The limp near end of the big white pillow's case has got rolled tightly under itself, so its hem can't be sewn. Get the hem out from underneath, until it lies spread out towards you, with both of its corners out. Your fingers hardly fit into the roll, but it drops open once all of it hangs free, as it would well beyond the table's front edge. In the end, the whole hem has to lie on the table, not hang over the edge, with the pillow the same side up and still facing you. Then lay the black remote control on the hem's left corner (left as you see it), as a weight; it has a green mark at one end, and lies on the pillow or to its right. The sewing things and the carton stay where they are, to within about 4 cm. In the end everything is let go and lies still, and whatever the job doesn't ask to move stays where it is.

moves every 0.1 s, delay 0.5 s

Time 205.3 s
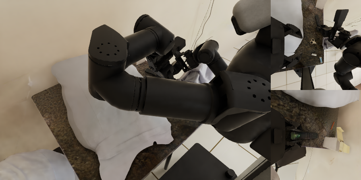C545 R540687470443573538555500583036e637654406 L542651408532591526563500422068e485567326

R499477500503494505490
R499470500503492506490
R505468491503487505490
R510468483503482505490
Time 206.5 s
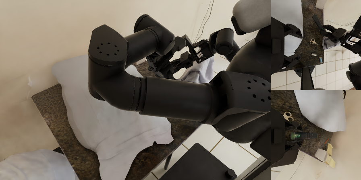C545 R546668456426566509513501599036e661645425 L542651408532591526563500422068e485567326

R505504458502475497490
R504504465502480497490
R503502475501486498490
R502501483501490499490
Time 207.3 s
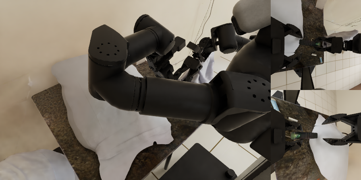C545 R555666421443572460442500582036e672625445 L542651408532591526563500422068e485567326

R500501498
R500501498
hold
hold
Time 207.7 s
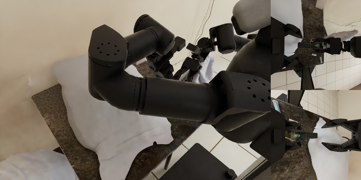C545 R555666419447573457437500578036e670624447 L542651408532591526563500422068e485567326

hold
L501503501
L502507501
L504513502
L506518503500501500500
L508523504
L509526505
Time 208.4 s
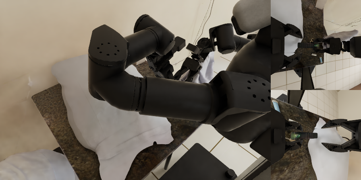C545 R555667418447573457437501578036e670624447 L542651408532591526563500422068e485567326

L508524504
L507521503
L505515502e501514508
L503511501e500512505
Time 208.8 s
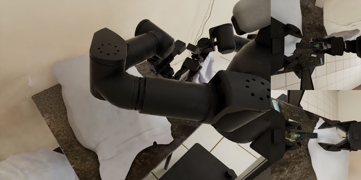C545 R555667418447573457437501578036e670624447 L543656409532591527563501422068e485569329

L502504501500501500460
L501500501500501500460
L501499500500500500460
L500499501500500500460
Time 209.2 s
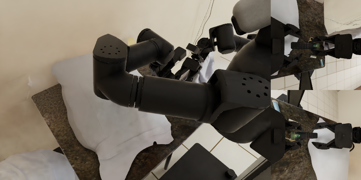C545 R555667418447573457437501578036e670624447 L546665411532591526563500422068e486574333

L501499501500500500464
L501499500500500500464
L501499500500500500465
hold
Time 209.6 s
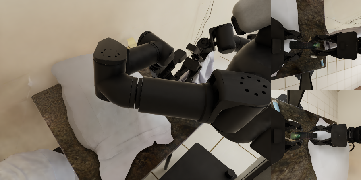C545 R555667418447573457437501578036e670624447 L547667411532591525562500422038e486576334

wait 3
R500499500500500500539
R500499500500500500539
R501500500500500500535
R501501500500500500517
R501501500500500500505
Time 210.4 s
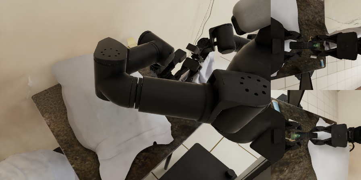C545 R555667418447573457437501578036e670624447 L547667411532591525562500422036e486576334

hold
hold
hold
R503496502 L498498492
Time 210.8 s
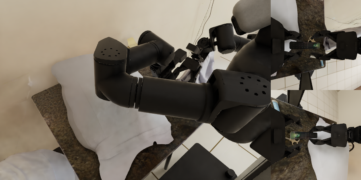C545 R555666418447573457437500578071e670624447 L547667411532591525562500422036e486576334

R506491505 L498495484
R512484510500500500507 L497491471500501500490
R516479513500500500507 L496488462500502500490
R519473517501500500512 L492487451500503500490
R522469519501500500508 L489486445500503500490
R520471518501501500510 L483491442500503500490
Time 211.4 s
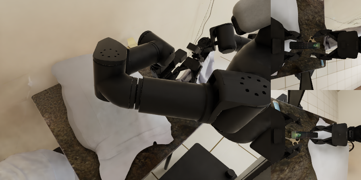C545 R556665419447573457437500578073e672623447 L547666409532591525562500421036e485576332

R517476516500501500506 L477495444500503500490e518520411
R513483510500500500506 L473500443500503499490e533529404
R508489509 L470503444500503499490
R504495503e503501498 L467506443
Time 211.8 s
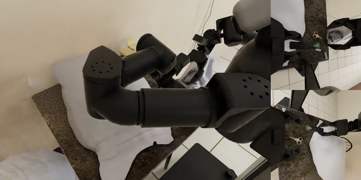C545 R563656424447573456437501578082e677617449 L545661392533591524559500419036e484575314

R502499501e500504498 L465508445498500498490
L460510450
L456511452499498499490
L454511455
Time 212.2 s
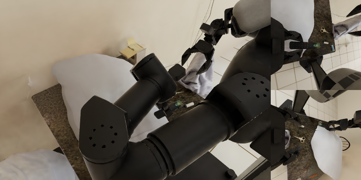C545 R569647429447573457437500578091e684610449 L534659371533592522552502415036e493581280

L452511456
L451511457e510489493
L451511457e502487498
L452511457
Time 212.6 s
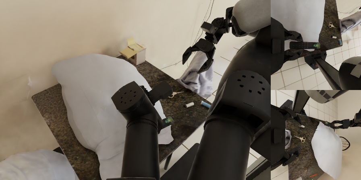C545 R570647430447573457437500578092e684610448 L517662347535591520548501412036e516586254

L453512458
L459516465
L465519470
L474519480
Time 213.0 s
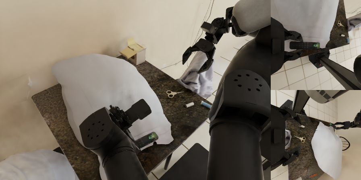C545 R570647430447573457437500578092e684610448 L501665333535591521549501413036e523584250

L481518486e485498510
L488513491e488497508
L493510491
L496505496
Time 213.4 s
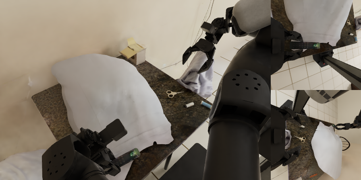C545 R570647430447573457437500578092e684610448 L484670318535591521549501413036e520583251

L499503498
hold
hold
hold
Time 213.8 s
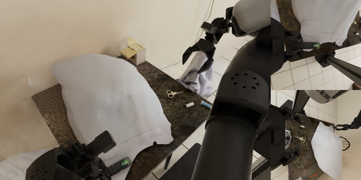C545 R570647430447573457437500578092e684610448 L476676313535591521550501413036e515583254

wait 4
L501502499
L501503499
L501506498
L501509498
L502511497
L502513496500501499490
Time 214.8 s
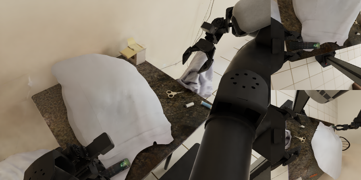C545 R570647430447573457437500578092e684610448 L476677312535591521550500414036e514584255

L501512496
L501511496
L501507497
L501505498
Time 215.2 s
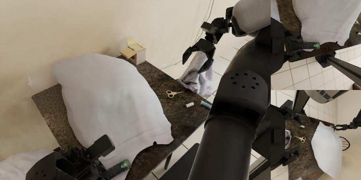C545 R570647430447573457437500578092e684610448 L476680312535591521550501414036e514584255

L500502499
hold
hold
hold
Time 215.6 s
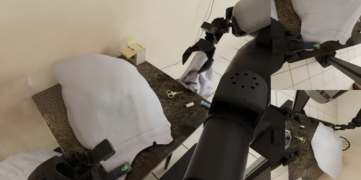C545 R570647430447573457437500578092e684610448 L477684311536591521550500413036e512584257

L500501499499501500525
L500500499499500500525
L500500500500500500522
L500500500500500500509
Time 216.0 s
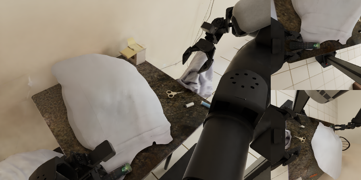C545 R570647430447573457437500578092e684610448 L477685310536591521550500413036e512584257

hold
hold
hold
hold
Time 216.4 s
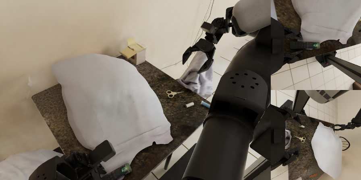C545 R570647430447573457437500578092e684610448 L477685310536591520549500413054e512584257

L500495500
L499491500
L497482500
L496475499
